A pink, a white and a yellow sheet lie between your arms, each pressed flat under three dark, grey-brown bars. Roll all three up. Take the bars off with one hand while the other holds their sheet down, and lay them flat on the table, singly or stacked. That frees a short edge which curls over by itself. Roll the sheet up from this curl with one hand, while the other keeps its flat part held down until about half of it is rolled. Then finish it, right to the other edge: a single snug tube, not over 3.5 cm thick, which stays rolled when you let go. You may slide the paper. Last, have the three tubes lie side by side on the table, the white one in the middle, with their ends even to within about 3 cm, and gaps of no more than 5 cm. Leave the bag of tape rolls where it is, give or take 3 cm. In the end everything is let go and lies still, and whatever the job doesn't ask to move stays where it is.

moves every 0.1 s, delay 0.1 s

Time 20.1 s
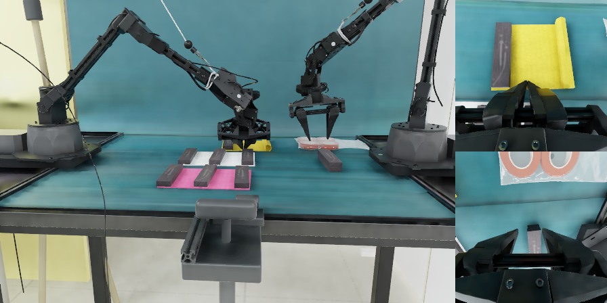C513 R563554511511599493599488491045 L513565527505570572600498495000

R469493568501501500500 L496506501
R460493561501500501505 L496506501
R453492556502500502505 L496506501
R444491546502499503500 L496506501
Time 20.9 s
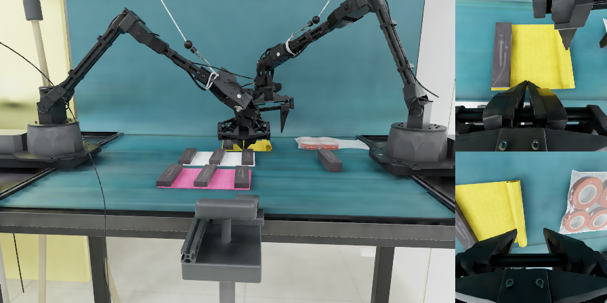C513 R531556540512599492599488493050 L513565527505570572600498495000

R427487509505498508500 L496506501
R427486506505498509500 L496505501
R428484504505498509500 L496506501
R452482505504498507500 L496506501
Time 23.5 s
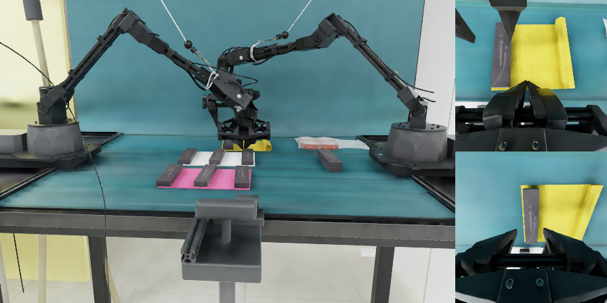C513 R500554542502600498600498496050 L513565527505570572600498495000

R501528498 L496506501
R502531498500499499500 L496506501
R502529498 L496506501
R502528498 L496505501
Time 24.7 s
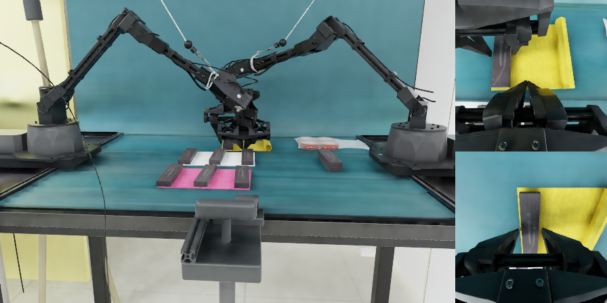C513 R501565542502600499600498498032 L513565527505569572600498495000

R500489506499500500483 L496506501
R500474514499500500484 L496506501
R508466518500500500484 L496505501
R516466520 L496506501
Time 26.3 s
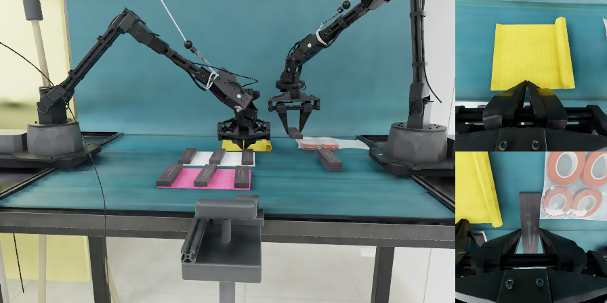C513 R552553522503600498600497497032 L513565527505569572600498495000

R527499435 L496505501
R527499435 L496506501
R527501435500501500490 L496506501
R528502435 L496506501
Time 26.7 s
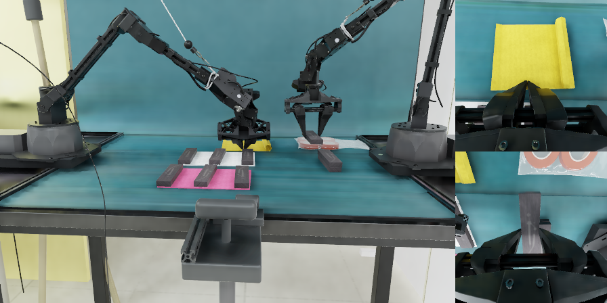C513 R561552496502600498600498496032 L513565527505569572600498495000

R521512453 L496505501
R515521472 L496505501
R508522489 L496506501
R506520495 L496506501
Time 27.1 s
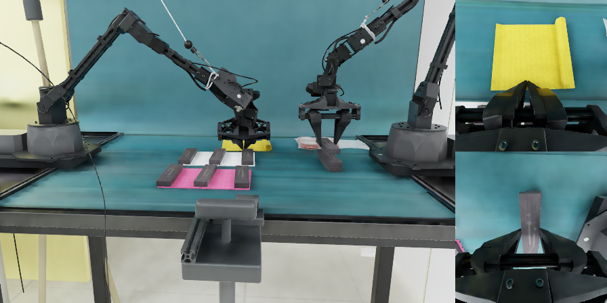C513 R565555484500600499600500496032 L513565527505569572600498495000

R504514498 L496506501
R504509499 L496506501
R504506498 L496506501
R504505498 L496506501
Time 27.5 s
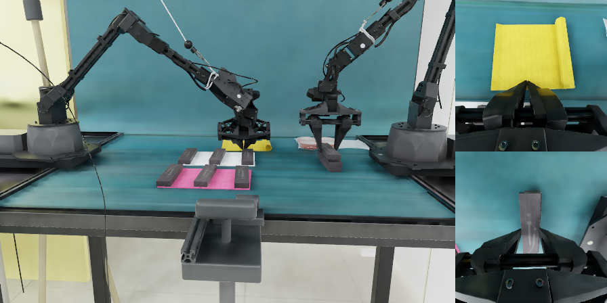C513 R565558484500600499600500496032 L513565527505569572600498495000

R504505498 L496506501
R504505499 L496506501
R504504499 L496506501
R502502500 L496506501
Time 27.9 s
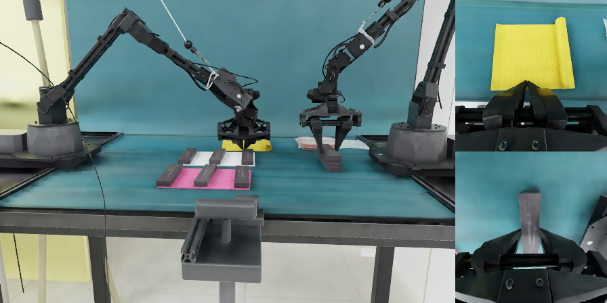C513 R566558483501600499600499496032 L513565527505569572600498495000

L496506501
L496506501
L496505501
L496505501
L496506501
R500500500500500500514 L496506501
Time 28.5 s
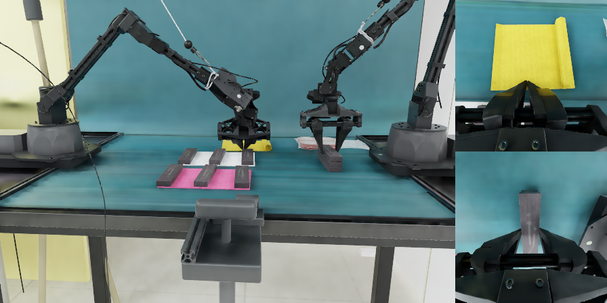C513 R566559483502600498600498496032 L513565527505569572600498495000

R500499500500500500514 L496506501
R499484501500500500512 L496506501
R499469502 L496506501
R489469513507501509500 L496506501
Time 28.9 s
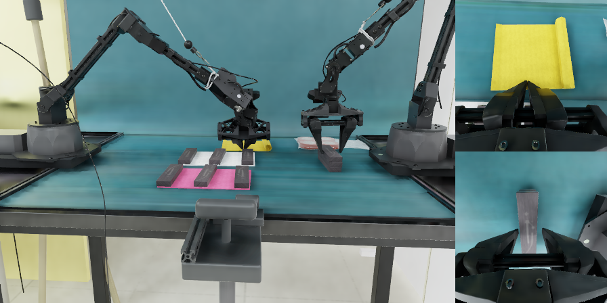C513 R567557483504600498600496496045 L513565527505569572600498495000

R480477525514502518500 L496506501
R473486535518503524507 L496505501
R473490540519503525507 L496506501
R471492546517504525509 L493495501500503502500
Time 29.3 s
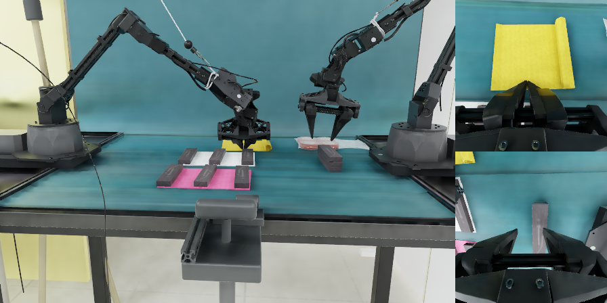C513 R561550491485598514598516494050 L513565527505569572600498495000

R469492550516504526506 L490484502500507502500
R466492555513504527509 L482483501500516501500
R464493557511503527507 L480483501501524500500
R462493560505502526508 L479482500500529498500
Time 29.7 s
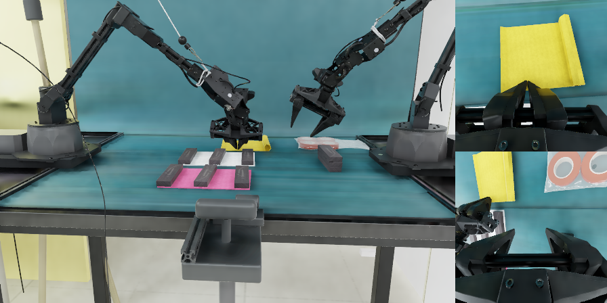C513 R551548509457584533588548493060 L507565528511570571598502483000

R461494558501498525505 L478483498498531497500
R458492560496495526500 L487486498498520497500
R458492560494491526500 L496488498499509497500
R461492558491487524500 L502491497500503498500
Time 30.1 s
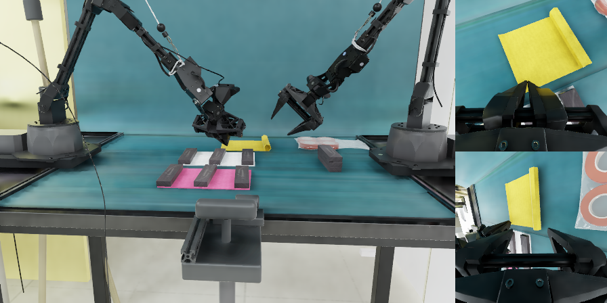C513 R537548531431566530566574489066 L499562529531571564589501455000

R463491554489484523500 L503491496
R477491536494488515500 L504492496
R489491518500493507500 L504492496
R493490506503497503500 L503494497
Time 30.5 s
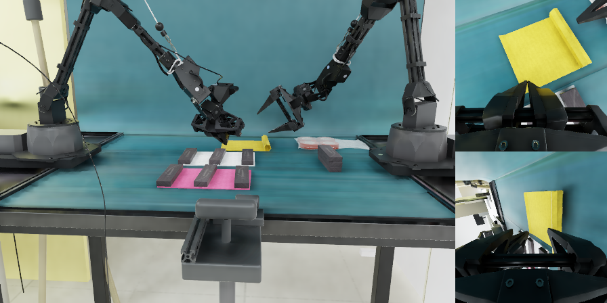C513 R529548544417554514553584487066 L499561529532571564589501455000

R495491504503499502500 L503496497
R495490504502499503500 L502498497
R495491504502499502500 L502498498
R497492504
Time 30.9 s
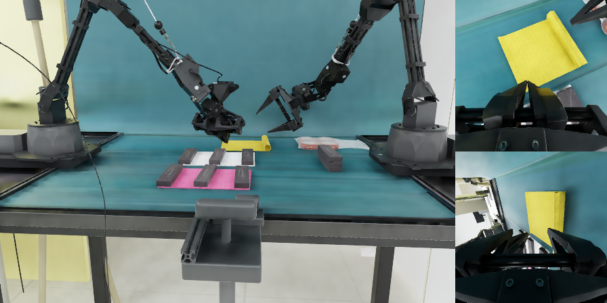C513 R528548545416553513552585488066 L500560528533570563589500454000

R498494503
R499496502
R500497501
R500497501
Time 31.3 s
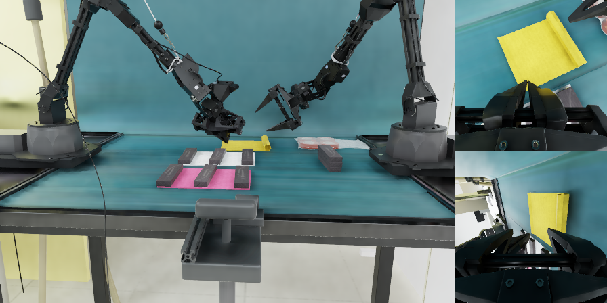C513 R528547545416553513552585489066 L500560528533570563589500454000

R500497501
R500497501
R500498501
hold
hold
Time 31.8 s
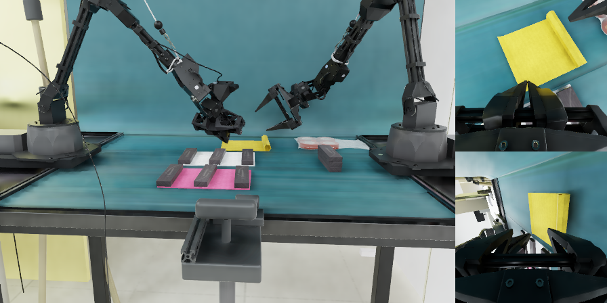C513 R528546545416553513552585490066 L500560528533570563589500454000

hold
R498498501501501501500 L498504502500501500500
R496497502 L496508503
R496505501 L495513503
R495511500 L495517502
R495518498 L494522502
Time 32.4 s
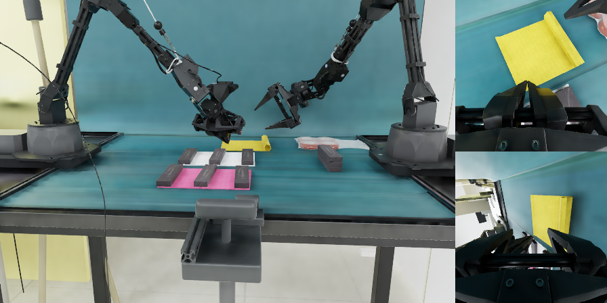C513 R527546547416551515550586490066 L501560527535569563588498453000

R495523497 L493524502
R495525496 L493520502500500503500
R496524497 L493514502
R497518497 L493512502
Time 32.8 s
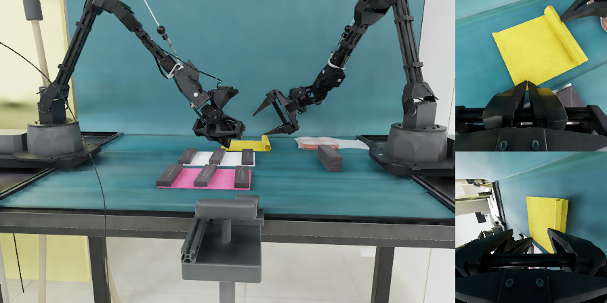C513 R526552547416551516550586491066 L501564527536569563588497453000

R498512497 L493511502
R499508497 L493511502
R499507496 L493511502500500503500
R499508496 L494508503
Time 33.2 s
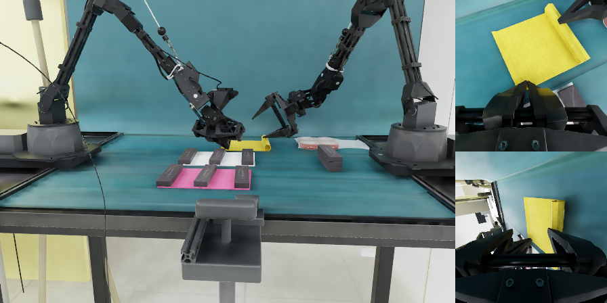C513 R525553547416551516550586490066 L501565527535569563588498452000

R499506496 L495506502
R500505496 L495505502
R501505497 L495505502
R501505497 L496505502
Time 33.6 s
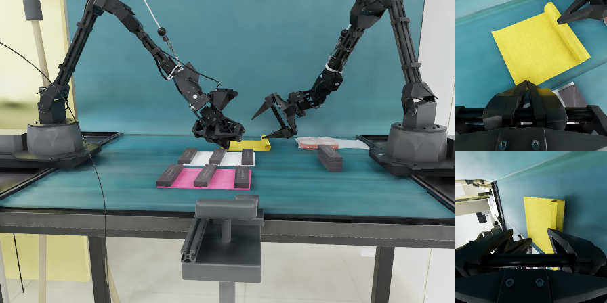C513 R525553547415551515550586490066 L501565527536569563588499452000

R501504497 L496505502
R501504497 L496505502
R501504497 L496505502
R501504497 L496505502
R501504497 L496505502
R501504497 L496505502
R501504497 L496505503
R501504497 L496505502
R495504497 L496505503
R490504498 L496505502
R486503498 L496505502
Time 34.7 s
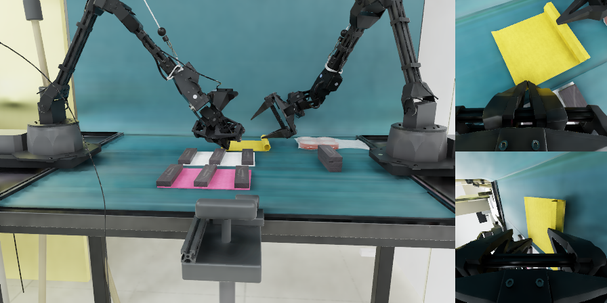C513 R524553547415550515549586490066 L501565527536569563588498452000

R484503498 L496505502
R485504498 L496505502
R486504499 L496505502
R486504499 L496505502
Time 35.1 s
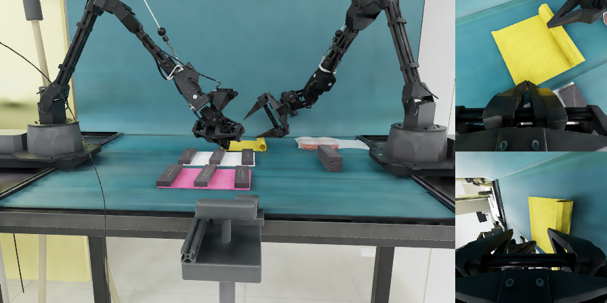C513 R518553547415550515550586491066 L501565527536569563588498452000

R486503498 L496505502
R486504499 L496505502
R485504499 L496505502
R486505499 L496505502
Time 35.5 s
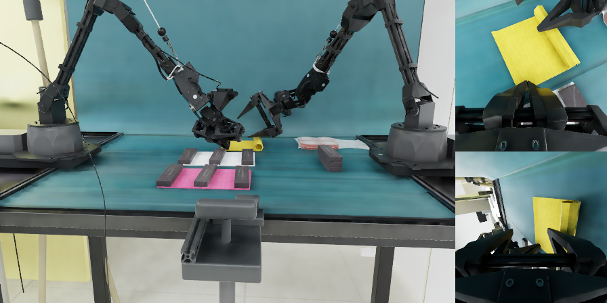C513 R512553547415550515550586491066 L501565527536569563588498452000

R486504499 L496505502
R486503499 L496505502
R486504498 L496505502
R486505499 L496505502
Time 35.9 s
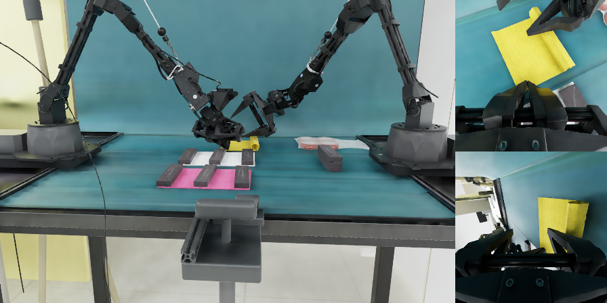C513 R507552548415550515549586491065 L501565527536569563588499452000

R486504499 L496505502
R485503499 L496505502
R485504498 L496505502
R490493498 L496505502
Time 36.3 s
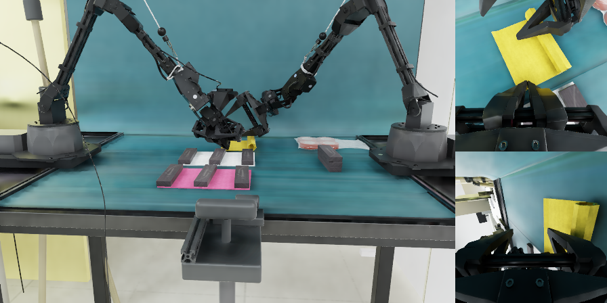C513 R502552548415550515550586491065 L501565527536569563588499452000

R495483498 L496505502
R497472499 L496505502
R496462500 L496505502
R509465503503499501500 L496505502
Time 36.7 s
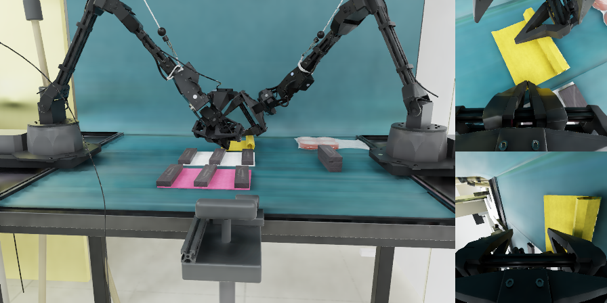C513 R500551547417554513553584487066 L501565527536569563588499452000

R525475505503500502500 L496505502
R537486505 L496505502
R543491507501502501500 L496505502
R528496507 L496505502
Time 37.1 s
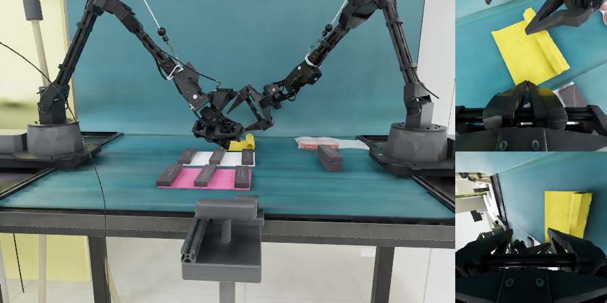C513 R507548545417555512554584490066 L501565527536569563588499452000

R513501505 L496505502
R502505502 L496505502
R500510502 L496505502
R499514501 L496505502
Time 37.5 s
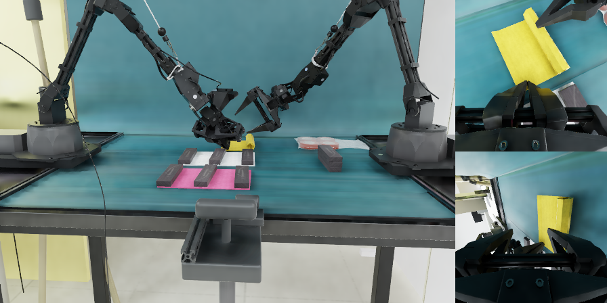C513 R512550547417554513553584491066 L501565527536569563588499452000

R498514500 L496505502
R499507500 L496505502
R500505500 L496505502
R501505500 L496505502
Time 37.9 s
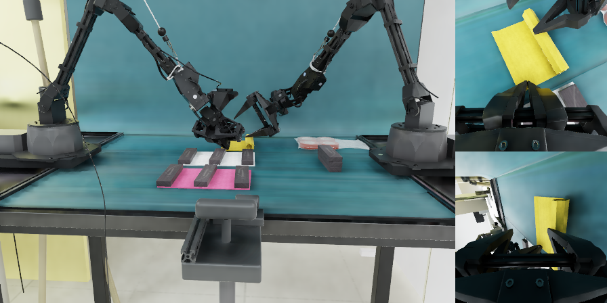C513 R511552547416552514551585490066 L501565527536569563588499452000

R502506499 L496505502
R503506500 L496505502
R503506499 L496505502
R503505500 L496505502
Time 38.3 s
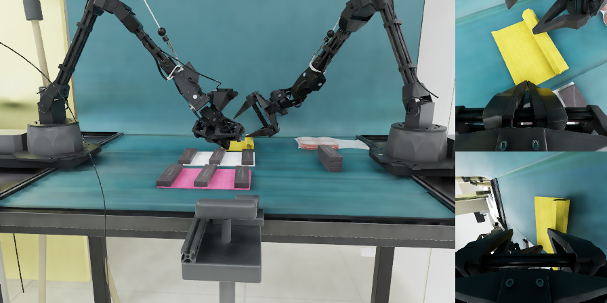C513 R510552547416552514551585490066 L501565527536569563588499452000

R503506499 L496505502
R503505500 L496505502
R503506499 L496505502
R503505500 L496505502
R503505500 L496505502
R503505500 L496505502
R503506499 L496505502
R503505500 L496505502
R497505500499500497500 L496505502
R491506500499500495500 L496505502
R487507500499500494500 L496505502
R486505501500501494500 L496505502
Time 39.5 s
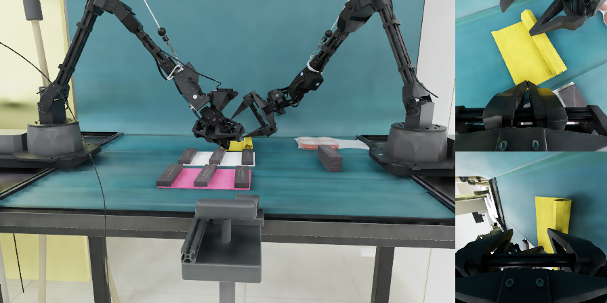C513 R508553547417554513553584490066 L501565527536569563588499452000

R485505500500500496500 L496505502
R485504501 L496505502
R485504501 L496505502
R486504501 L496505502
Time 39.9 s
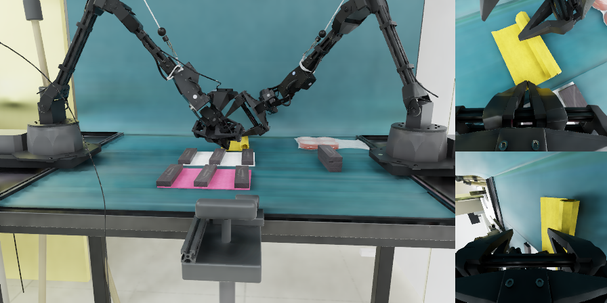C513 R502553548419557513556582490066 L501565527536569563588499452000

R486504500 L496505502
R486504500 L496505502
R485505500 L496505502
R486505500 L496505502
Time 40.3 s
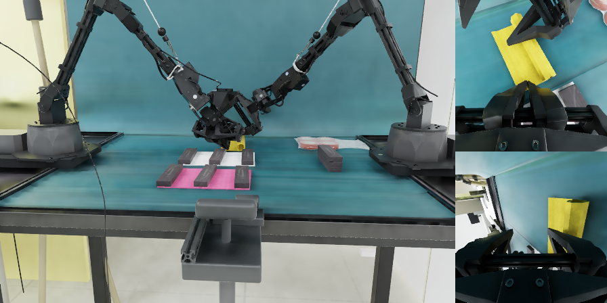C513 R496553548419557513556582490066 L501565527536569563588499452000

R486505500 L496505502
R485504500 L496505502
R490493499 L496505502
R495483499 L496505502
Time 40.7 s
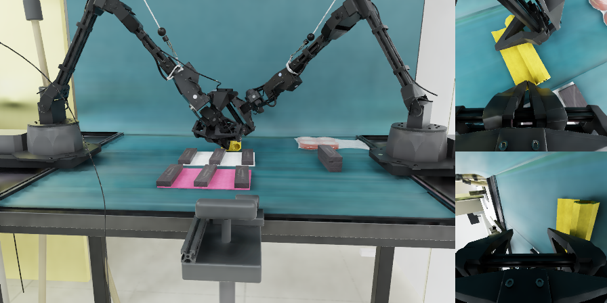C513 R490553548419558513557582490066 L501565527536569563588499452000

R497472499 L496505502
R495462499 L496505502
R507463501503500502500 L496505502
R521469504504500503500 L496505502
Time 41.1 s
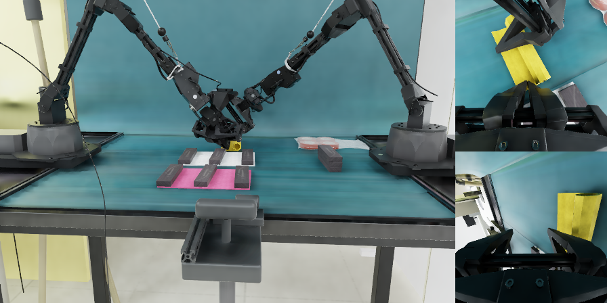C513 R490550546421561511559579488066 L501565527536569563588499452000

R533479505503501503500 L496505502
R539485508502502503500 L496505502
R526491509501503503500 L496505502
R512497507501503503500 L496505502
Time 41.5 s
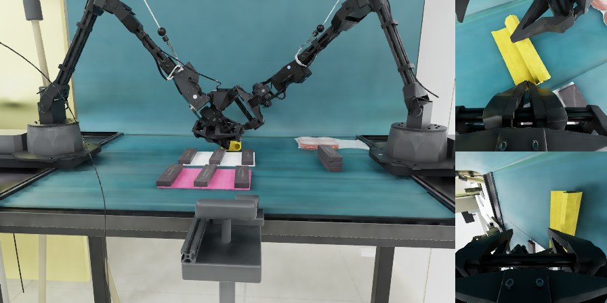C513 R499549546421560511559580490066 L501565527536569563588499452000

R502501505501502502500 L496505502
R499507503 L496505502
R499512502 L496505502
R498512502 L496505502
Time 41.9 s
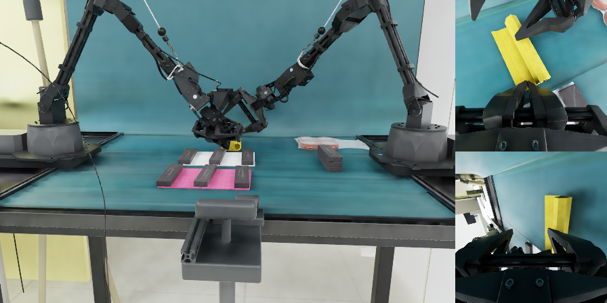C513 R500553547420559513559581491066 L501565527536569563588499452000

R499507502 L496505502
R500504502 L496505502
R502504502 L496505502
R502504502 L496505502
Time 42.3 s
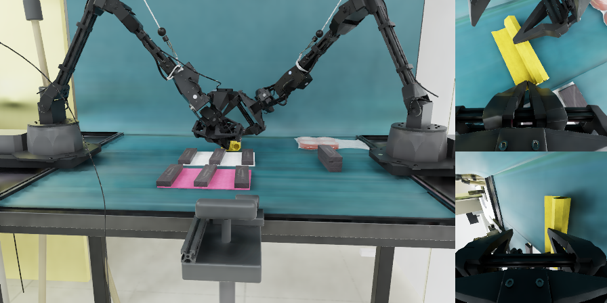C513 R499553547419557513557582490066 L501565527536569563588499452000

R502504502 L496505502
R502504502 L496505502
R503505501 L496505502
R503505501 L496505502
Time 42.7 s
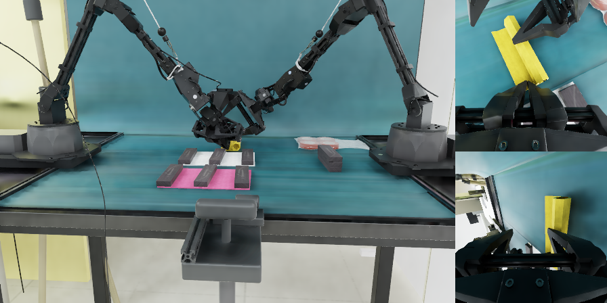C513 R499553547419557513556582490066 L501565527536569563588499452000

R504505502 L496505502
R504506502 L496505502
R503506501 L496505502
R503505501 L496505502
R503505501 L496505502
R504505502 L496505502
R503505501 L496505502
R503505501 L496494502
R503505501 L496483502
R503505501 L489484505501506499500
R504505502 L485487508504514496500
R503505501 L484490509505520494500
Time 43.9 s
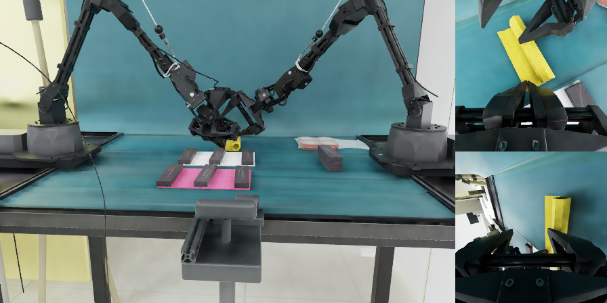C513 R499553547419557513556582490066 L497564529536570562586501449000

R503505501 L483491509506522495500
R503505501 L493495505505515496500
R503505501 L501500501503508498500
R498504500499501500500 L507504497502504498500
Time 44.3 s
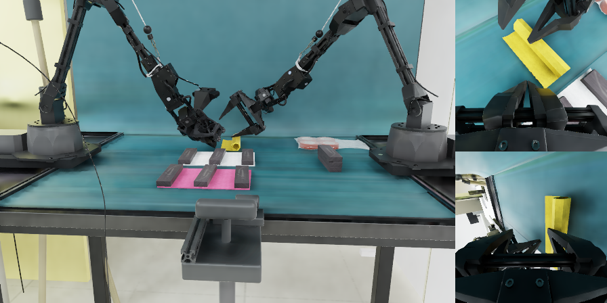C513 R499553547419557513556582490066 L491564533551565557575499434000

R492504500500501501500 L507509496
R488503500500501502500 L506506497
R487504499500501502500 L504504497
R487503498 L503505496
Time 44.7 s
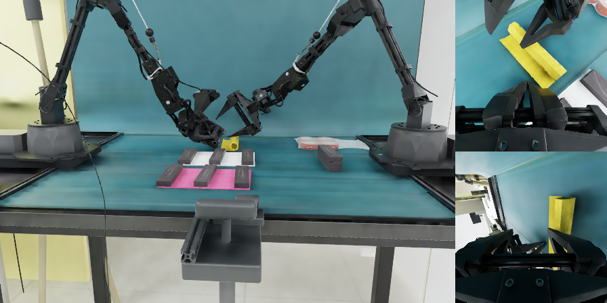C513 R496553547418555514554584490066 L492565533552563557574500433000

R485502498500501502500 L502505496
R485502498 L503505496
R485504497500500501500 L503504495
R485503497 L502505495
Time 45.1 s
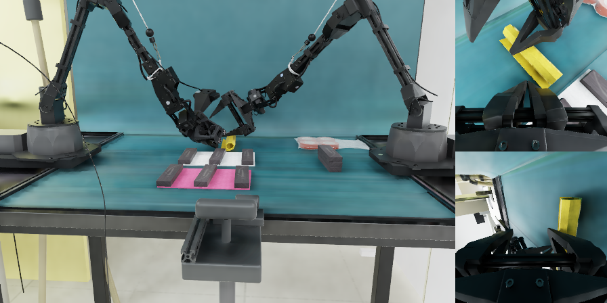C513 R490552548416552515551585490066 L492565533553563558574500433000

R484503497 L502505495
R484503497 L502505495
R484504496 L502505495
R485505497 L496496495
